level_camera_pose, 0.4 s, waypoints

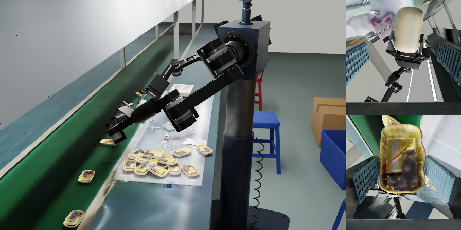R -159 682 2021, -48 54 -69, 80 59 -10, 59. L -182 675 1926, 28 15 95, -81 -50 31, 84. Base. Camera 851, 0 34 94, 100 0 0
R460671755452554431580559490059 L454669732528515595419450531084 B500500500

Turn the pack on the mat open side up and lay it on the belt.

R452681766456575451567564538054 L452667725527515595419450531084
